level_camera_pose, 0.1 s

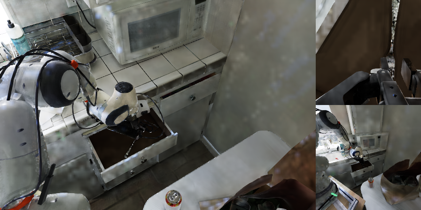R -118 1021 645, 3 100 2, -91 1 41, 23. Camera 880, 0 78 63, 100 0 0
R471755411503600502409501541023

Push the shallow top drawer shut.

R472742401500600503404499529015
